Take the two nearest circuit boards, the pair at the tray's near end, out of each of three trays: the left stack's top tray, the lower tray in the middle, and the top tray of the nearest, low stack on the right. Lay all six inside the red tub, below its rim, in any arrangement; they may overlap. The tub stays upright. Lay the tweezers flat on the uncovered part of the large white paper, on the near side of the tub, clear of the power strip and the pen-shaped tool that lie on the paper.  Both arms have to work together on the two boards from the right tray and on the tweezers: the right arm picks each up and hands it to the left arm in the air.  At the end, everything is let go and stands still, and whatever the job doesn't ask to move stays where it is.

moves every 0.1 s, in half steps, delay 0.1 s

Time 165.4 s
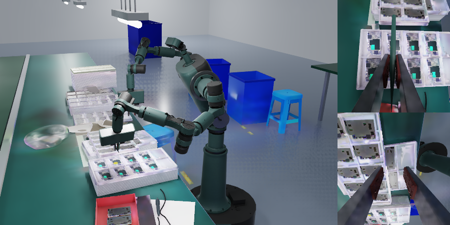C520 R444676716500600500596500529030e461579782 L440678594486584552593494535007e521636553 E511562

L568574394507500498493e570530478
L583574384507500498493e576528478
L597572380e582522480
L610568380502498501493e588512482
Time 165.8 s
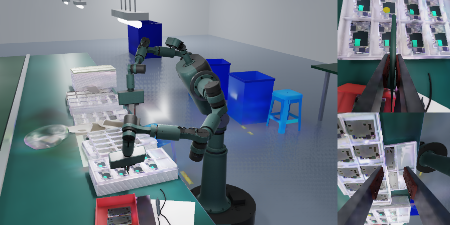C520 R444676716500600500596500529030e461579782 L456693569486582556594493533007e536641548 E511562

L622558382e590504483
L629546386499498502493e584496487
L628536394499500504493e579488490
L623524405497500503493e569480493
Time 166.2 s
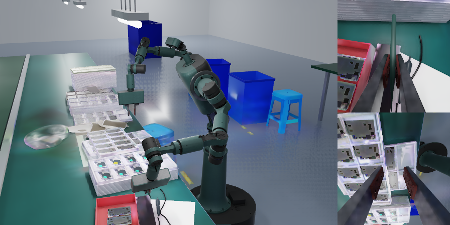C520 R444676716500600500596500529030e461579782 L483704544484581556594496533007e554641545 E511562

L614512419493500502493e561478494
L600502431493500502493e551478498
L583498445496502501493e537478497
L561498461496502501493e523482499
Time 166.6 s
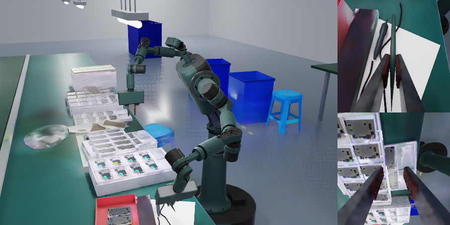C520 R444676716500600500596500530030e461579782 L505705528482583553595500532007e565637544 E511562

L532496479e517490499
L513498494e506496500
hold
hold
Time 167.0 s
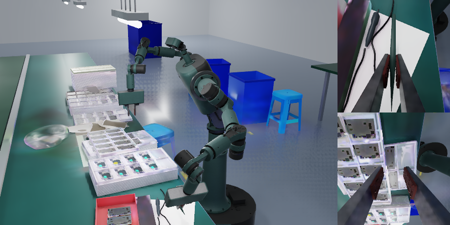C520 R444676716500600500596500530030e461579782 L510704525482584552595500532007e568635544 E511562

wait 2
L497526501e496510501
L496572505e486526504
L499580508e485528506
L503538505e495514503
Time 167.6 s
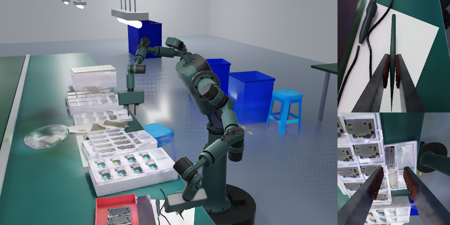C520 R444676716500600500596500530030e461579782 L509715527482584552595501532007e567638544 E511562

L502506501
hold
hold
hold
L500500500500500500519
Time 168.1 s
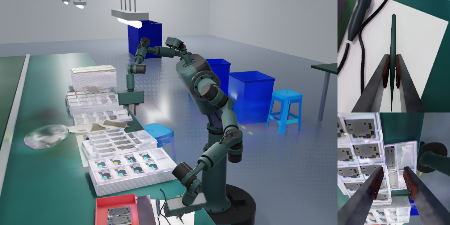C520 R444676716500600500596500530030e461579782 L509716527482584552595500532007e566639545 E511562

L500498500500500500519
L500486500500500500509
L500476500
L498472499
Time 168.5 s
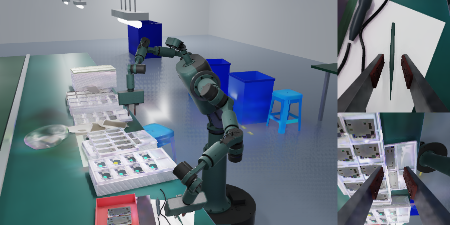C520 R444676716500600500596500530030e461579782 L510714526483584552595500532025e566638545 E511562

L498472499
L500480500
L500480500
L500474500
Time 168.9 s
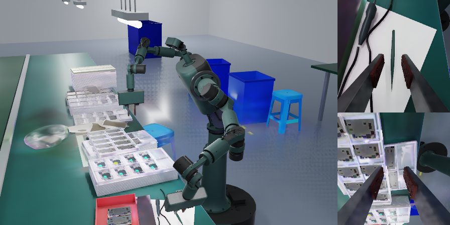C520 R444676716500600500596500530030e461579782 L510709526483584552595500532025e568636544 E511562

L498470499
L500472500
L500478500
L500488500
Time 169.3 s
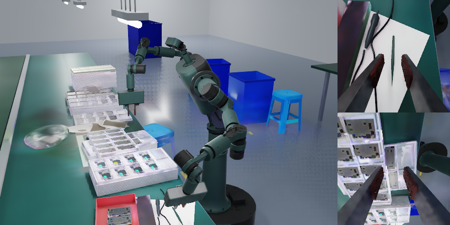C520 R444676716500600500596500530030e461579782 L510703526482584552595500532025e569634544 E511562

hold
hold
hold
hold
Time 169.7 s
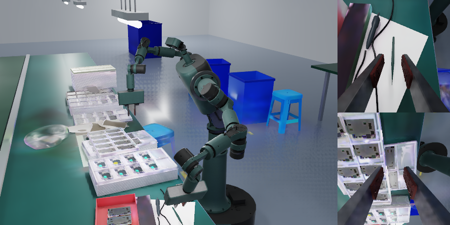C520 R444676716500600500596500530030e461579782 L510703526482584552595500532025e569634544 E511562

hold
hold
hold
hold
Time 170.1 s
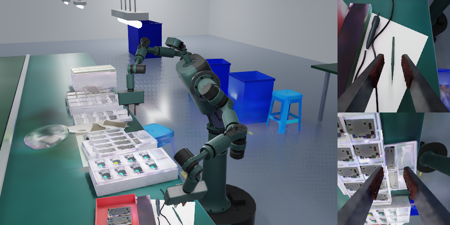C520 R444676716500600500596500530030e461579782 L509703526482584552595500532025e569634544 E511562

hold
hold
hold
hold
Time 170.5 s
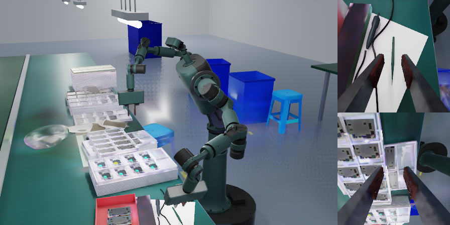C520 R444676716500600500596500530030e461579782 L509703526482584552595500532025e569634544 E511562

hold
hold
hold
hold
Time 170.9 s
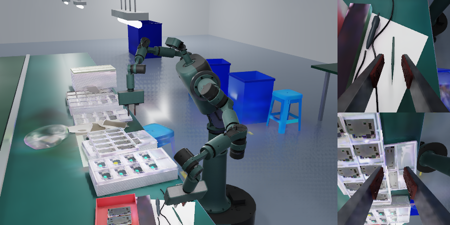C520 R444676716500600500596500530030e461579782 L509703526482584552595500532025e569634544 E511562

done
